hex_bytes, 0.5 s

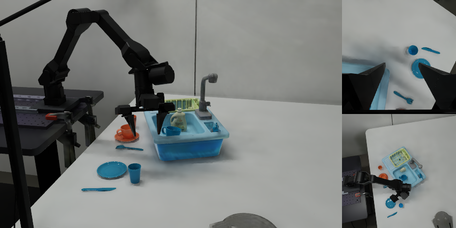R -79 449 981, 7 92 -38, -94 -7 -34, 76. Camera 590, 0 37 93, 100 0 0

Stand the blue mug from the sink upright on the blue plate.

6E36437C095D7883861F0
